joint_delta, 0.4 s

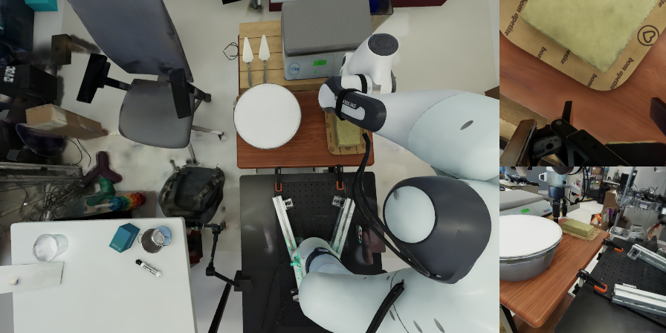R joints -20 35 13 -108 -13 143 -36, 630 -79 57, 0 0 -100, -60 80 0, 80. Camera 298 204 844, 8 8 -99, 0 -100 -8

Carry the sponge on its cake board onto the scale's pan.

R500512497499495513498506
